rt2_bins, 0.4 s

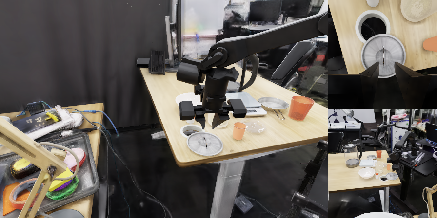R 353 328 81, 22 -7 -97, -21 -98 2, 26. Camera -82 568 410, 85 -19 -48, -23 -97 -2

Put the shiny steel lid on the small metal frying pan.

0 127 131 122 127 128 128 177
